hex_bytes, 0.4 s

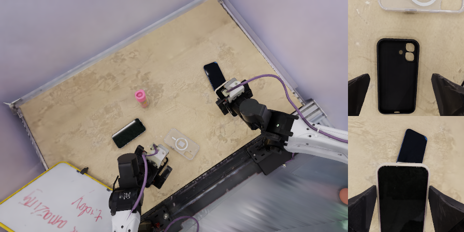R 211 716 238, -40 46 79, 77 -30 57, 75. L -78 772 -43, 39 82 43, 82 -9 -56, 90. Camera 837, 0 98 20, 100 0 0

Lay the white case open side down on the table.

98061B7278FEA895735C2A1D84870360294C527000
